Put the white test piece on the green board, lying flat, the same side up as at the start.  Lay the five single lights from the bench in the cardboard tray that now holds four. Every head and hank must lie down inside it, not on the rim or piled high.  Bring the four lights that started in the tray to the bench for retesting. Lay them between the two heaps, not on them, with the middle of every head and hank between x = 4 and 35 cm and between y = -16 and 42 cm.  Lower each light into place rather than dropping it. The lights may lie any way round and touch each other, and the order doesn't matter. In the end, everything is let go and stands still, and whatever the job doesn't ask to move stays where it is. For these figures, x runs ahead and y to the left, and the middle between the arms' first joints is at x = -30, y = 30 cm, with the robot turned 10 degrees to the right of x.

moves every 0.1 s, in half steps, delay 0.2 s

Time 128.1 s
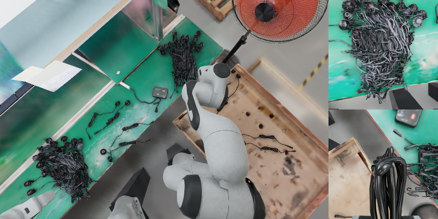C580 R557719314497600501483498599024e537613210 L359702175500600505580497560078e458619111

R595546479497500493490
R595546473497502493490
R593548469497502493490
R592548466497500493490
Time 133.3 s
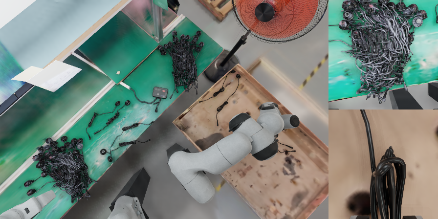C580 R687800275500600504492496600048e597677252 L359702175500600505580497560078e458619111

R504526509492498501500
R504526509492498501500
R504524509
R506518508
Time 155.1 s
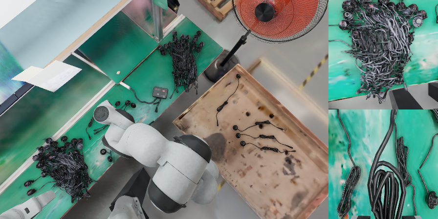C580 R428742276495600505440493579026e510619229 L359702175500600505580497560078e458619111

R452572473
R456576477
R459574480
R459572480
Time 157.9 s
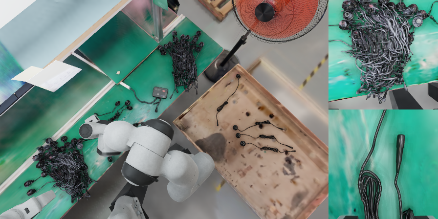C580 R403758261494600506447492584046e491632238 L359702175500600505580497560078e458619111

R618468446493530494500
R619482443493532494500
R611488444494532496500
R611490444495532498500
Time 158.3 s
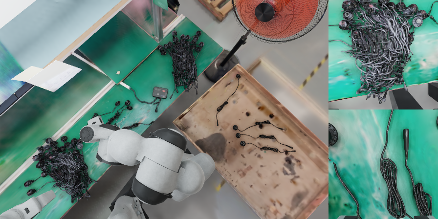C580 R415751255496600504459495591046e499623229 L359702175500600505580497560078e458619111

R614488446495534498500
R609488450497532497500
R604486454499528498500
R594486460499526498500
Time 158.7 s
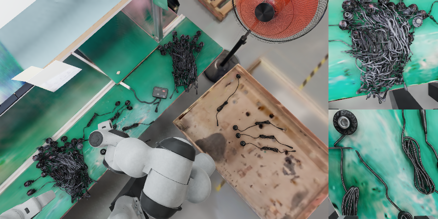C580 R427751247498600501474499596046e505619222 L359702175500600505580497560078e458619111

R584488467499522498500
R569490478500516500500
R559492481502514499500
R551494483502512499500
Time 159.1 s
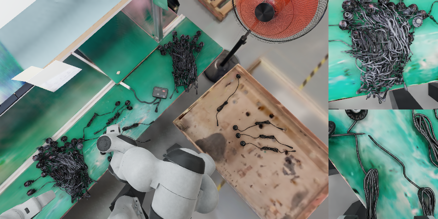C580 R436750242499600500484500599046e510616215 L359702175500600505580497560078e458619111

R547496482500512500500
R545496483500510500500
R545496483500510500500
R543496484500508500500
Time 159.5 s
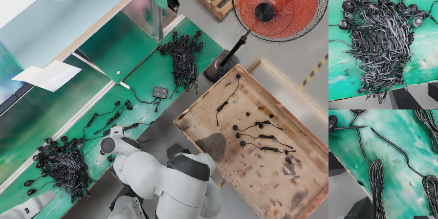C580 R439750241499600500489500599046e513615212 L359702175500600505580497560078e458619111

R542496482500508500500
R539494484
R533494486
R528494490
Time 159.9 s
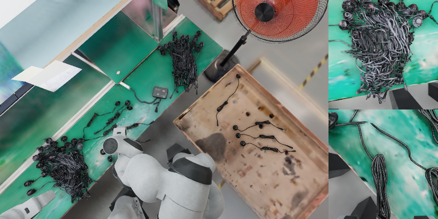C580 R442750240499600499493501600046e514614210 L359702175500600505580497560078e458619111

R527496491
R525498492
R525498492
R521498493
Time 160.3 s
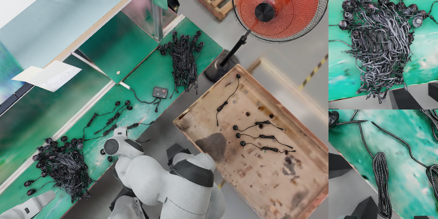C580 R443749239499600499494501600046e515614208 L359702175500600505580497560078e458619111

R516496497
R510496502
R503498503
R500500504
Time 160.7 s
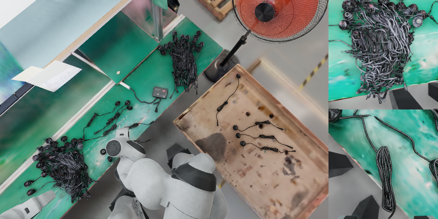C580 R446749238499600500494500600046e517614206 L359702175500600505580497560078e458619111

R497502503
R496504502
R496504502
R496504502
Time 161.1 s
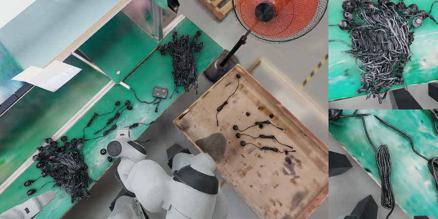C580 R446749238499600500494499600046e518613205 L359702175500600505580497560078e458619111

R496504502
R496504500
R496504500
R496504500
R496504500
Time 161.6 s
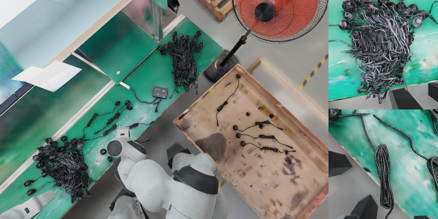C580 R446749238499600500494500600046e518613205 L359702175500600505580497560078e458619111

R496504500
R496504500
R496504500
R496502500
R494502500
R496500502
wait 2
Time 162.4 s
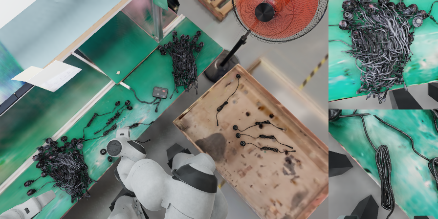C580 R446749238499600500494500600046e517614206 L359702175500600505580497560078e458619111

hold
hold
R480518498501492497500
R456538494501484497500
R448546494501484497500
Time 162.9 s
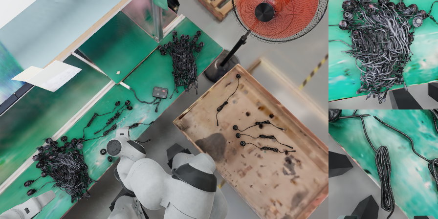C580 R445749239499600500493500600046e515614208 L359702175500600505580497560078e458619111

R442568492497488499500
R447584492495490498500
R456584493495492498500
R470586495
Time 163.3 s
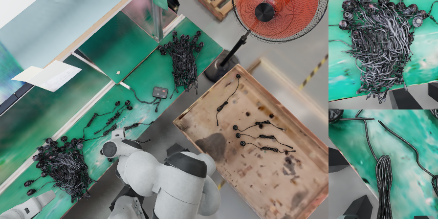C580 R439756238500600502482498598046e508617217 L359702175500600505580497560078e458619111

R479584496
R486574493
R490564491
R491550493
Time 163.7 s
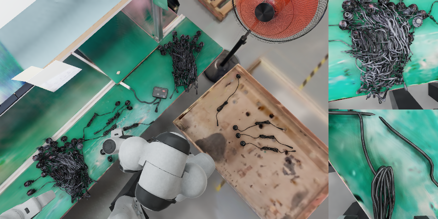C580 R436768238501600499480501598046e498623229 L359702175500600505580497560078e458619111

R491538493
R490524496
R490516498
R492510497
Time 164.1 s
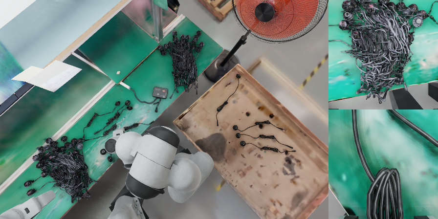C580 R436776238501600498480502598046e492628233 L359702175500600505580497560078e458619111

R492508497
R492504497
R491502495
R500500500500500500500
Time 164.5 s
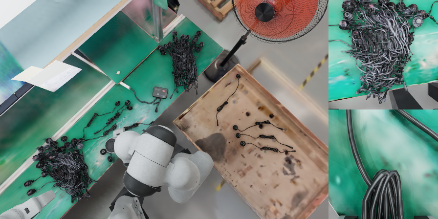C580 R436777238501600498480502598046e490630234 L359702175500600505580497560078e458619111

hold
R500498500
R502496499
R502494499
R502494499
R501494497
R502494495
R502496495
R502496495
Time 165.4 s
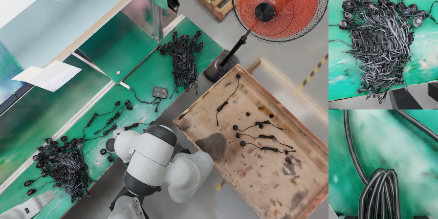C580 R436777238501600498480502598046e490630234 L359702175500600505580497560078e458619111

R503496497
R504496498
R504496498
R504496500
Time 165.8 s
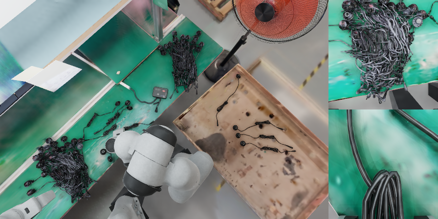C580 R436777238501600498479502598046e490630234 L359702175500600505580497560078e458619111

R504494500
R504494500
R504494500500500500493
R504494500500500500493
R503494501502500499486
R503494501502500499486
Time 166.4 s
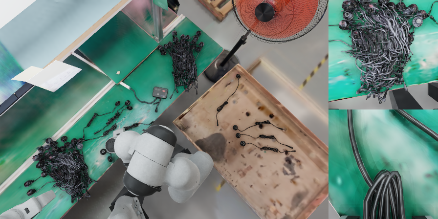C580 R436777238501600498480503598034e490630234 L359702175500600505580497560078e458619111

R501494502502500499486
R501494502502500499486
R500496500502500499493
R500498500500500500493
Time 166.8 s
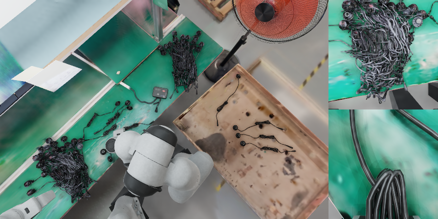C580 R436776238501600498480502598023e491629234 L359702175500600505580497560078e458619111

R494484496500500500493
R486470493
R469432489
R456400488
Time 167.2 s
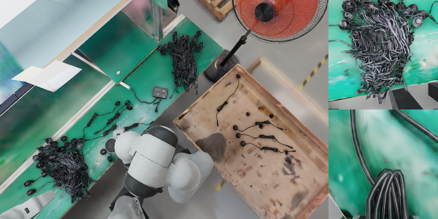C580 R436775237502600498480502598023e493627232 L359702175500600505580497560078e458619111

R445374488
R440362491503500503490
R438358491505502502490
R436360492505504502490
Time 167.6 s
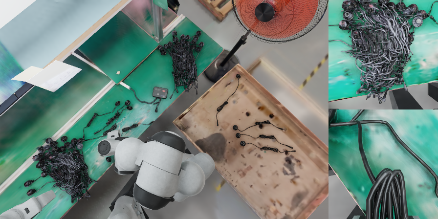C580 R429760234502600497481504598023e500622225 L359702175500600505580497560078e458619111

R441360499503506501490
R445358508501506502490
R469366535501506502490
R494372559502506504490
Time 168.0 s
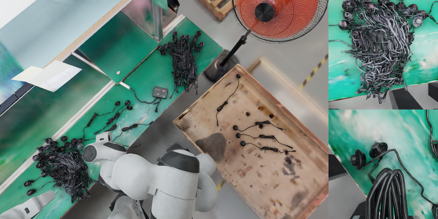C580 R422740232502600498483502599023e510616212 L359702175500600505580497560078e458619111

R521404576502504504490
R540432585502504504490
R548456584
R556476581499506503490
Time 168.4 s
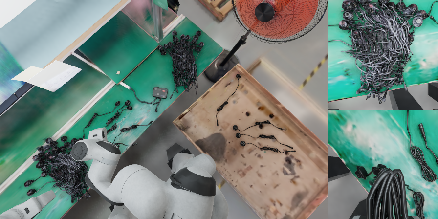C580 R424724240502600499485501599023e518613203 L359702175500600505580497560078e458619111

R560488577499506503490
R562490574
R564490575502504504490
R566488574
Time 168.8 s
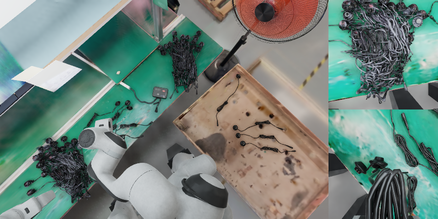C580 R433722251502600498487502599023e523613199 L359702175500600505580497560078e458619111

R564488575503504503490
R566486574503506503490
R565486577503506501490
R564488575
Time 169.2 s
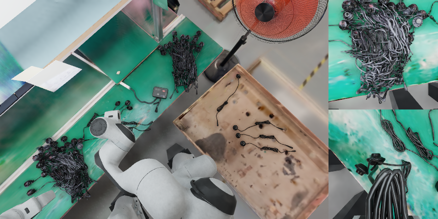C580 R443721261501600498489502599023e525613198 L359702175500600505580497560078e458619111

R565488577503504501490
R568490580
R568490580503504501490
R571490581
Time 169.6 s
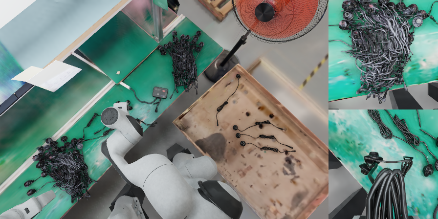C580 R453720271500600498492502600023e527613198 L359702175500600505580497560078e458619111

R571490581504504498490
R571490581506502498490
R571490581506502498490
R570488583505502496490
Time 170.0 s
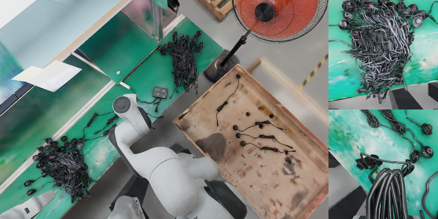C580 R463719281499600497494503600023e528613199 L359702175500600505580497560078e458619111

R568488584505502496490
R564488584505502496490
R555490579
R546492572503502497490
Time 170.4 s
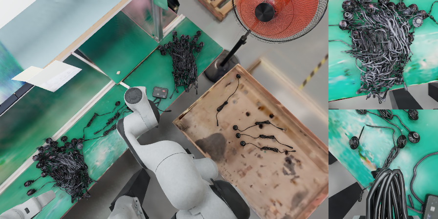C580 R473719290499600499496501600023e529612200 L359702175500600505580497560078e458619111

R536496565
R527498560
R520500552
R515504550
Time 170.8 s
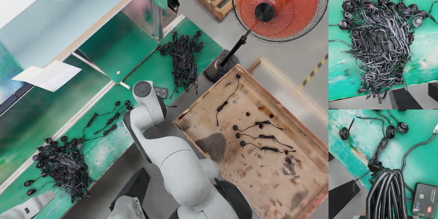C580 R480717296498600500498500600023e529612200 L359702175500600505580497560078e458619111

R514506548
R515506550
R515506550
R515506550498500496490
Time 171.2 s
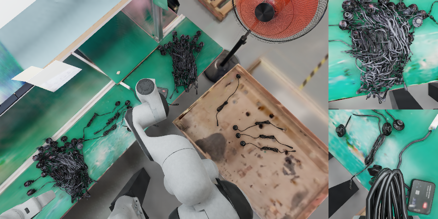C580 R482716298498600500498500600023e529612201 L359702175500600505580497560078e458619111

R514508548
R510508545
R506508541
R503508538
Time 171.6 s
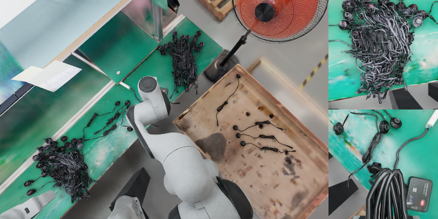C580 R484716300498600500498500600023e529612202 L359702175500600505580497560078e458619111

R502508536
R501508534
R501508532
R499510524
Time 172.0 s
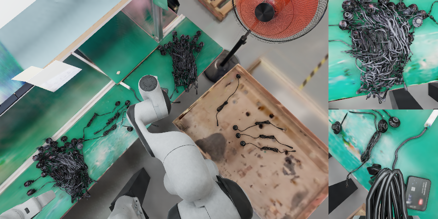C580 R484716302498600501497499600023e529612204 L359702175500600505580497560078e458619111

R499510513
R499506503
R498500496
R501494493
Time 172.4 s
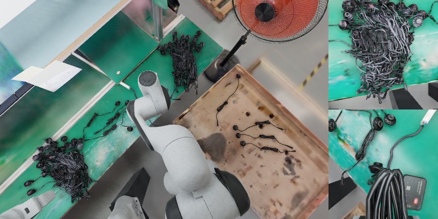C580 R484718305499600499497501600023e528612208 L359702175500600505580497560078e458619111

R501492491
R501492491
R501492491
R501492491
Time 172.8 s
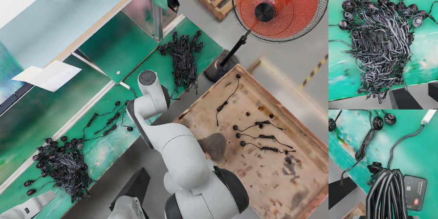C580 R484718305500600499497501600023e528612209 L359702175500600505580497560078e458619111

R501494491
R501496491
R501498493
R501502493
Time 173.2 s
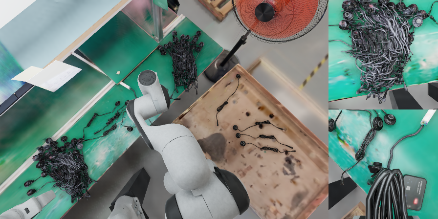C580 R484717305499600499497501600023e528612208 L359702175500600505580497560078e458619111

R501504493
R500506496
R499504498
hold
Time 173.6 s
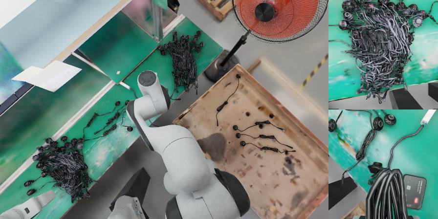C580 R484717304500600499498501600023e528612207 L359702175500600505580497560078e458619111

hold
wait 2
R526504511
R555508518
R575510523502498499490
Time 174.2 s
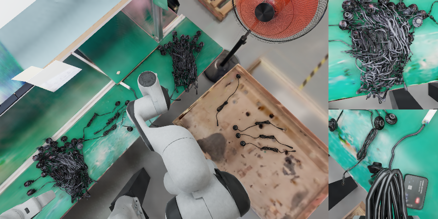C580 R484717304500600499498501600023e528612207 L359702175500600505580497560078e458619111

R593514526
R601514529501492502490
R601514529501492502490
R603514528501492502490
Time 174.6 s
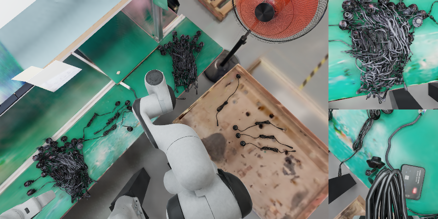C580 R495719307500600500499500600023e529612207 L359702175500600505580497560078e458619111

R601514529500492500490
R599516528500492500490
R599518530500492500490
R600520532500492500490
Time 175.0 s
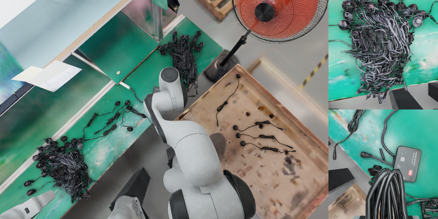C580 R509720311500600500497500600023e531612208 L359702175500600505580497560078e458619111

R601524533500492500490
R601528533498492501490
R602532535498492501490
R602534535497492499490
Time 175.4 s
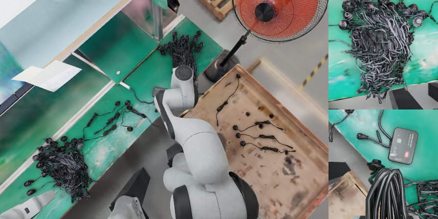C580 R523720314500600501495499600023e533612209 L359702175500600505580497560078e458619111

R604536534497492499490
R605536532497492499490
R605536532497490499490
R607536527497492499490
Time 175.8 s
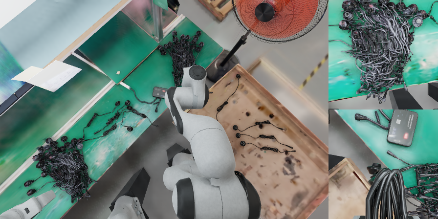C580 R536724315500600502494498600023e534613212 L359702175500600505580497560078e458619111

R610538523497492499490
R608540520496492500490
R607544511496492500490
R607546507497492499490
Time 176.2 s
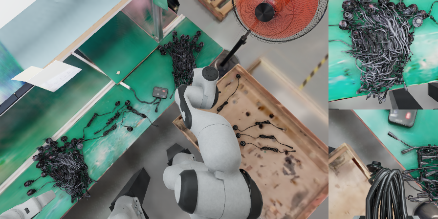C580 R550727315499600502491498600023e536613215 L359702175500600505580497560078e458619111

R606548503497492499490
R602550496497492499490
R601552488497494499490
R597552483498494501490
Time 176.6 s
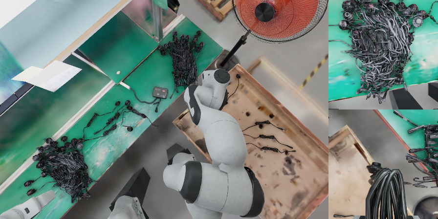C580 R564731313500600502489498599023e538614219 L359702175500600505580497560078e458619111

R595556473498494501490
R592558466498494501490
R588558461499494503490
R585560455499494503490
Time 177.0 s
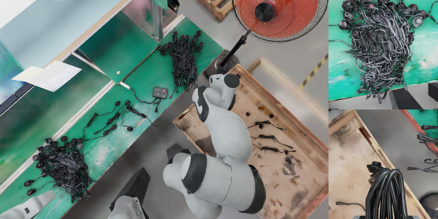C580 R576737309501600501487499599023e540614222 L359702175500600505580497560078e458619111

R585560453499494503490
R582560452
R583560450
R584562447498496501490
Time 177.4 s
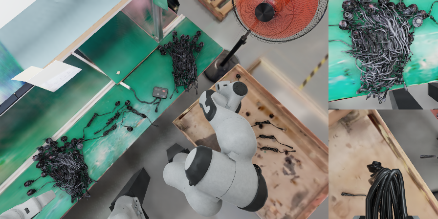C580 R587743302501600501485499599023e542615225 L359702175500600505580497560078e458619111

R584560447
R587562448498494501490
R587564450498494501490
R588564452498494501490
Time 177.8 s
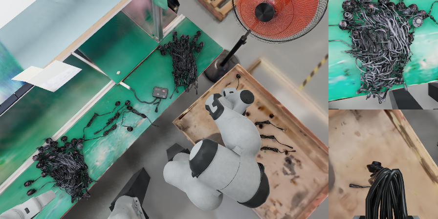C580 R597749294500600501484499599023e545617229 L359702175500600505580497560078e458619111

R594566460
R599566471
R601566483
R606570499
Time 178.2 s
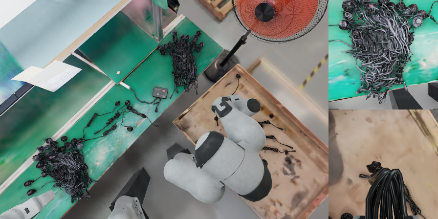C580 R607755286500600502482498598023e550620234 L359702175500600505580497560078e458619111

R609574511
R607576518
R609578521
R608580524
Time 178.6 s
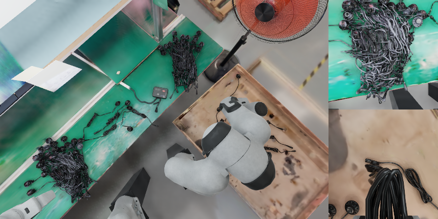C580 R619761285500600501482499598023e556625240 L359702175500600505580497560078e458619111

R606578525
R606580525
R604584526
R597584524500496504490e571592555
